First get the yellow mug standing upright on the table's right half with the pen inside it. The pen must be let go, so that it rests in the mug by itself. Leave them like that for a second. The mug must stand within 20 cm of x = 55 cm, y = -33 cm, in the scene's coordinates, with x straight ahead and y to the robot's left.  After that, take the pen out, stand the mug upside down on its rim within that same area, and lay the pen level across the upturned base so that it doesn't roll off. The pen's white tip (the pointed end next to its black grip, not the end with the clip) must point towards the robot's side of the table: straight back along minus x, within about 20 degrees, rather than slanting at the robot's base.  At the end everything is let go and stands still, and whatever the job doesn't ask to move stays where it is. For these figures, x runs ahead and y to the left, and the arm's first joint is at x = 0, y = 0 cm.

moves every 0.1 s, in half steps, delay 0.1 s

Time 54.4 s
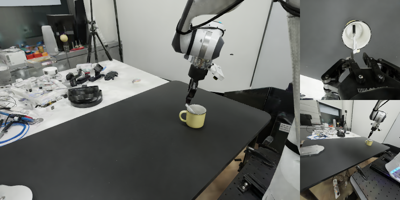C528 R542611450481598503478498402034e549481351

R506532513
R506532515
R505530517503500494500
R507532517503500494500
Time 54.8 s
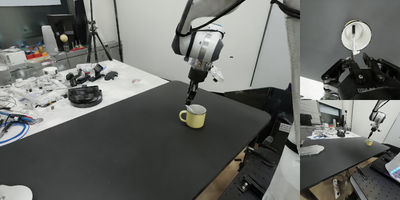C528 R542614450481598502479498402034e549481352

R507534517503500494500
R507530519505500495500
R507528519505500495500
R507526519
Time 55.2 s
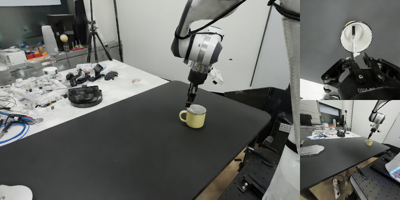C528 R542616450481598502479498402034e548482353

R507522519
R507520519
R507518519
R507516519
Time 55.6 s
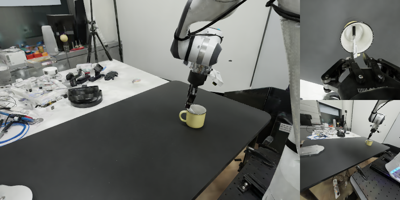C528 R542617450481598502479498402034e547483353

R505516519
R505516519
R505514517
R504510515
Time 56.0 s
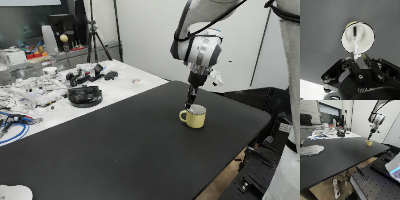C528 R542618450482598503479499402034e546484354

R500506510
R499500506
hold
hold
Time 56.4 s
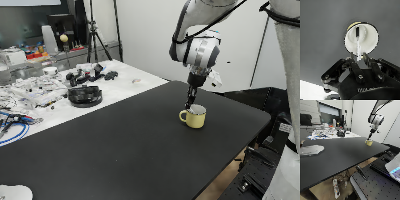C528 R543620452483599504479500402034e545485355

R501496496
R501496496
R501496496
R501496496
R501496496
R501498496
R501498496
R501498496
R501498496
R501498496
R501498496
R501498496
R499498496
R499498496500500502466
R499498496500500502466
R499498496500500502469
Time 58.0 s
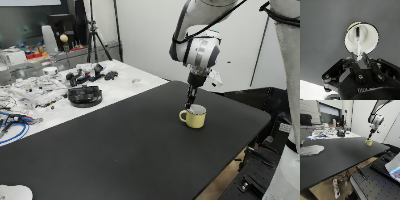C528 R543619452483599504479500402026e545485355

R498498498500500502479
R500500500500500500487
R500502500500498500487
R500502500500498500487
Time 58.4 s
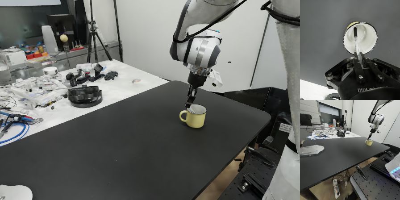C528 R543619452483598504479500402013e545485355

hold
hold
hold
hold
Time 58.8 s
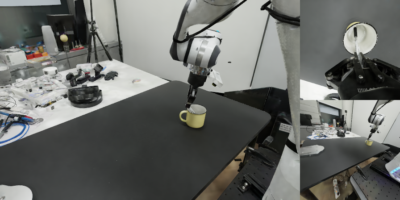C528 R543619452483598504480500402013e545485355

R496494501499500496490
R491488503497502491490
R483470505495502483490
R475454506492504472490
R460436508490504462490
R454426509491506454490
R456436495490506448490
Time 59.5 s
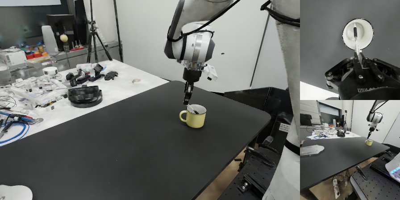C528 R539613451494600500480499402013e542484351

R464452482491508444490
R480486460491510442490
R492512446493510440490
R503522456496508449490
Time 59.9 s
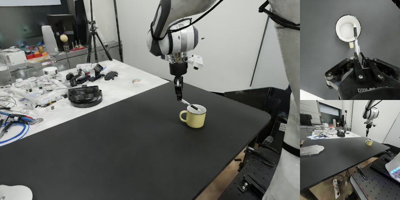C528 R531607445514599493479496402013e536484346

R507530455497508453490
R512534449499508455490
R513536441497508453490
R512542437499506455490
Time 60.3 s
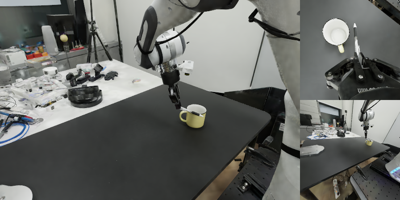C528 R530612435532594487476495403013e529488342

R508548436501506456490
R508542449502504462490
R507552457503504466490
R508558465505504470490
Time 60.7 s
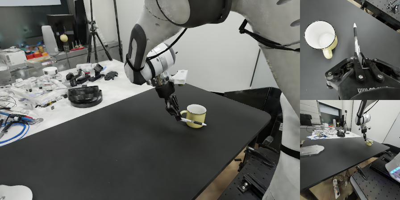C528 R529620424545588483474495404013e522493339

R509544481506504477490
R507548491507502481490
R504546499508502487490
R501548504508502489490
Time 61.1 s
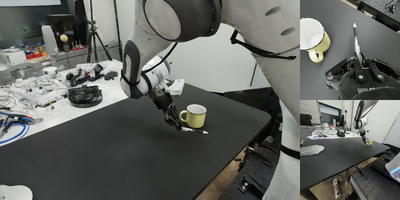C528 R530628418552583481473495404013e517497338

R499540508509504493490
R498538510509504493490
R498534512509504495490
R496532512509504495490
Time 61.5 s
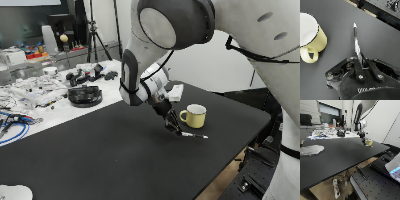C528 R530633416554582482474496404013e515500339

R496530512509504495490
R496528512509504495490
R496528512509504495490
R496528512509504495490
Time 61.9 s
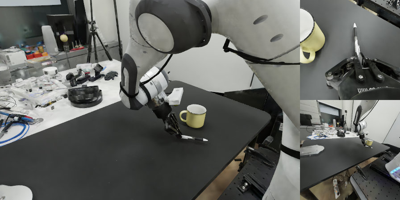C528 R530636416554582481474496404013e514502340

R496526514509504495490
R496520515509504495490
R496514515509504495490
R495510517509504497490
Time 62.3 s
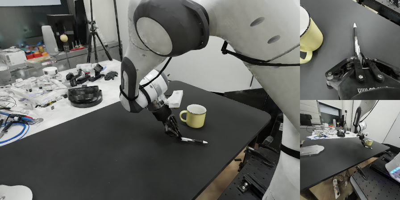C528 R530638415554582481474496404013e513503340

R495510517511504498490
R495510517509504497490
R496508514507504497490
R498506510505502497490
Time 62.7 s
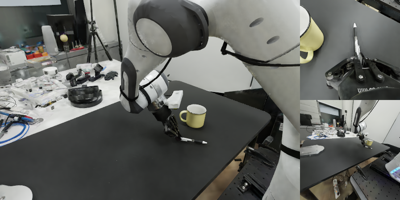C528 R530639416554582483472498404013e513504340

R498504510
R499500506
hold
hold
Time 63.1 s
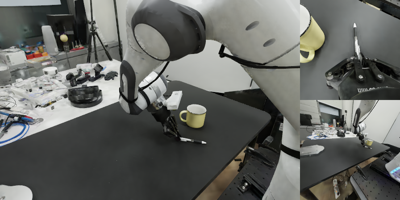C528 R530640417555582484472500404013e512505340

hold
hold
R502496498
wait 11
R500498498500500500533
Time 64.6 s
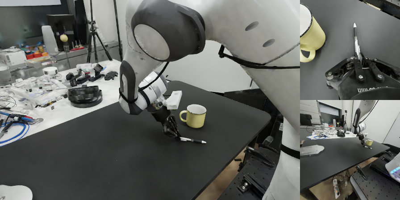C528 R530640417555582484472500404013e512505340

R500498498500500500533
R500498498500500500531
R501498496500500500522
R501500496500500500512
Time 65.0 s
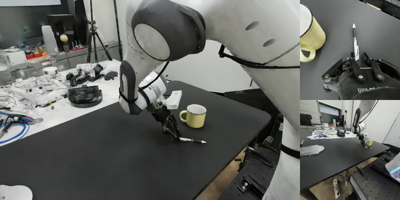C528 R530640417555582484472500404037e512505340

hold
hold
hold
hold
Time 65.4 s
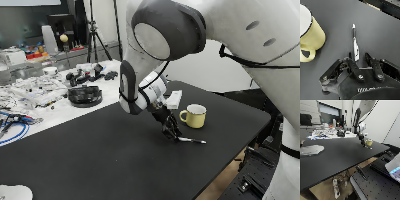C528 R530640417555582484472500404045e512505340

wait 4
R496490501498498498500
R491480503499496494500
R486458512498490488500
R480440523497484481500
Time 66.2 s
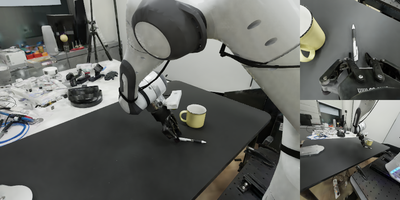C528 R530638417556581484474500404045e512504340

R480422551496478473500
R482414576495474467500
R493428594497476467500
R503446606497476467500
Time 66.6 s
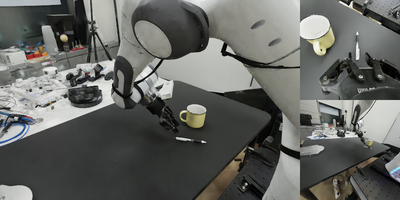C528 R528627422567574489484500401045e512504338

R511468607497478469500
R513488587496482475500
R512500577495484479500
R509502568495486481500
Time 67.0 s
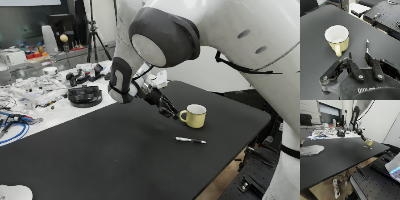C528 R529619433575565496493502400045e510508341

R506502564495486481500
R503502557497488483500
R502504551496490485500
R499506542496492487500
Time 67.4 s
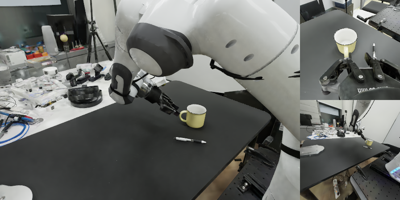C528 R531618440580560500498502400045e509512344

R500508538496492489500
R500508536496492489500
R500510536496492489500
R502510537496492489500
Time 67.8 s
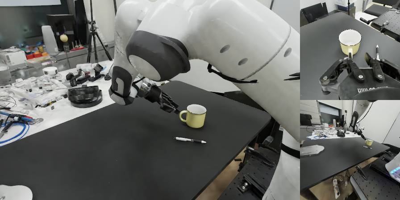C528 R531618443582558502501502400045e508515345

R501512531495494491500
R500512524495496493500
R497512520495496493500
R495510517495496495500
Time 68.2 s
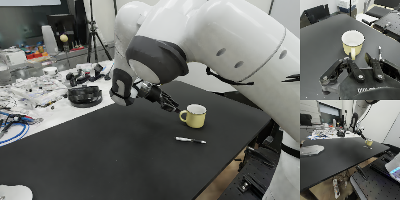C528 R532618446583556503502502400045e507517346

R496510515495496495500
R496510514495496495500
R498510512
R498510510
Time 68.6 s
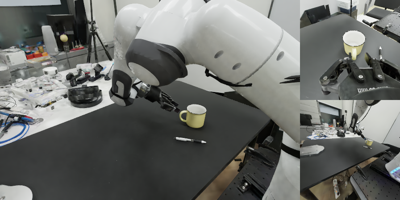C528 R532618447583555503503500400045e507518347

R497508506
R498504502
R496500497
R497500495
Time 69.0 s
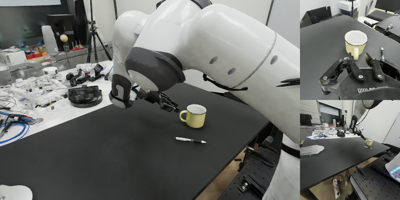C528 R532620448585553504505500400045e506521348

R497500493
R499500494
R501498494
R501498496
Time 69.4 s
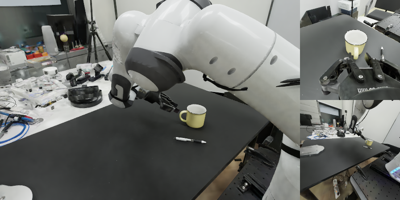C528 R531620448584554504504500400045e506521348

R501498496
R501498496
R501498496
R501498496
R501498496
R501500496
R503500496
R503502496
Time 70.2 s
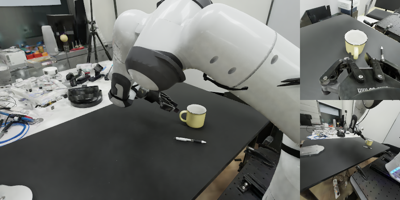C528 R531619448584554503504500400045e506521348

R503502496
hold
hold
hold
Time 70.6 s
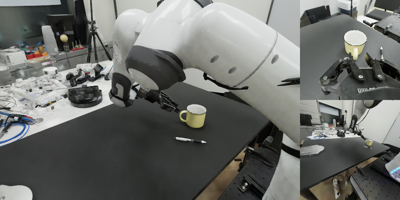C528 R532619448584554503504499400045e506520348

R498504500
R500508502
R504514503502502500500
R507518505
R509518507
R511522510
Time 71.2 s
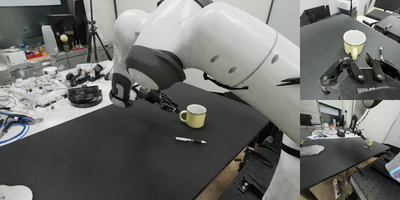C528 R532620447584554502503499400045e506520348

R510526512
R508528513
R508530513
R510530514
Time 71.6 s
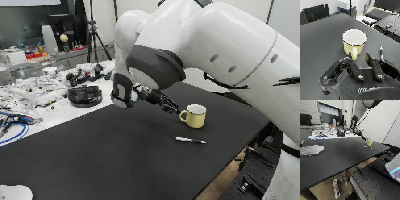C528 R533622447584555501503498400045e507521349

R510530516
R510530516
R512532516506502499500
R510532514506502499500
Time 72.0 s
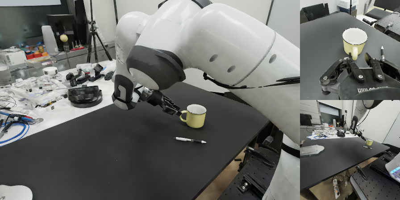C528 R534624447583555501503497400045e507521349

R512532514506502499500
R512532514506502499500
R510532514506502499500
R510532514506502499500
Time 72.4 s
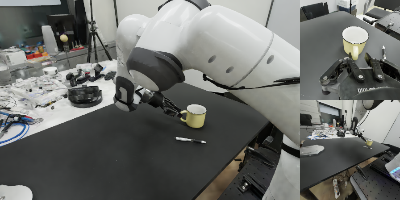C528 R535626447583555501503497400045e507522350

R510532514506502499500
R510532516506502499500
R510530516507502497500
R510528516509502497500
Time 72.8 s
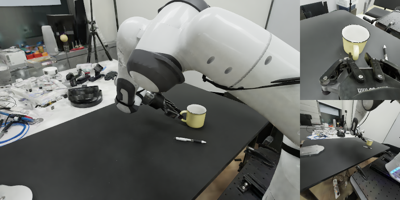C528 R537628447583555500502497400045e507523351

R508524515509502497500
R506522515508500499500
R504518515506500499500
R504516515506502499500
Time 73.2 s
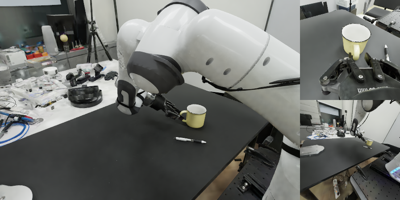C528 R537630447584555500502497400045e507524351

R504516513506502499500
R504516513506502499500
R502514512
R500510510
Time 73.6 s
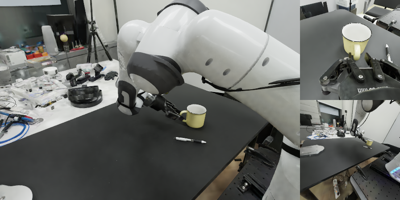C528 R538631448583555501502499400045e507525352

R496506510
R495502507
R495498505
R498496502
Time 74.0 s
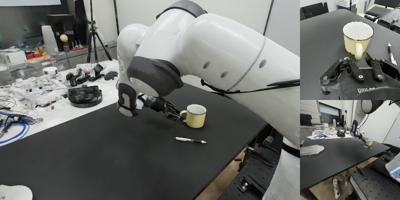C528 R538632449584555502502500400045e506526352

hold
R500496498
R501498496
R501498496
R501498496
R501498496
R501498496
hold
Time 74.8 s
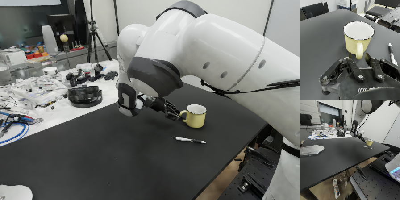C528 R538632449584555502502500400045e506527352

hold
hold
hold
R500498500500500500460
R500498500500500500460
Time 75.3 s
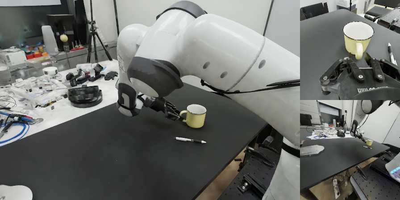C528 R538632449584555501502500400043e506527352

R500498500500500500460
R500498500500500500468
R500498500500500500479
R500500500500500500482
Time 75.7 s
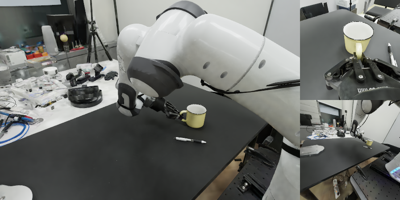C528 R538632449584555501501500400017e507526352

R500500500500500500483
R500500500500500500483
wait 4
R500496500501500504490
R500492502501500508490
R497482504503502521490
R495472505505502531490
R495458505507504544490
R497448504508504554490
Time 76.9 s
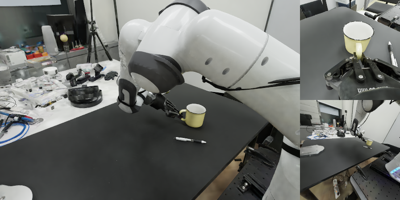C528 R537631450580560501500502400017e508523353

R498442498507504558490
R501438494507502560490
R502440488507502560490
R500442486507502560490
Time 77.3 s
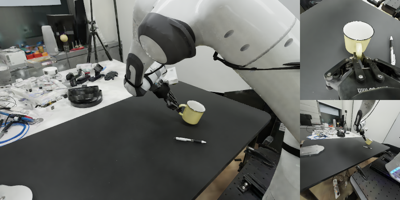C528 R535624454562578503495507400017e516508352

R498448486507502560490
R496452487509500560490
R494460489509500560490
R490466488509500560490
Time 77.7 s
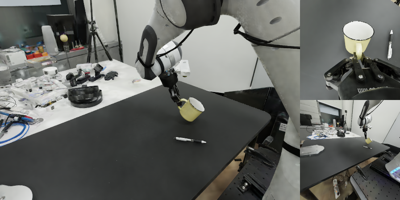C528 R534617455538592505489510401017e527494351

R487472490509500560490
R487472494511500560490
R486472496513500559490
R488470498513500557490
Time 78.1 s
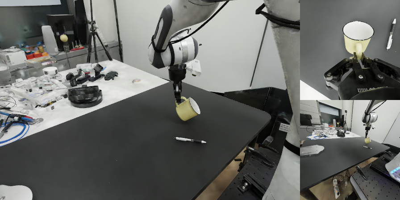C528 R532613456510599508483510402017e540486352

R490470498515500557490
R492472499516500555490
R496476499516500553490
R498480500516502551490
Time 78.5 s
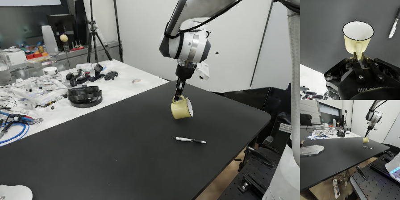C528 R529610458481597512477508403017e550481353

R500484500516502551490
R502490500517504549490
R503492496514502551490
R501494496514502551490
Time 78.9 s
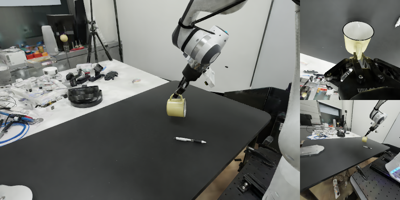C528 R528609460455587519472507404017e557480355

R500494498514502551490
R502498500515504549490
R502506500513504549490
R502512502513506549490
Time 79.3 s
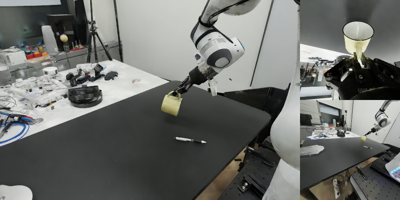C528 R526606461433569526468504405017e562481358

R504516501512506542490
R504518501510504538490
R504516499508504528490
R503516496507502521490
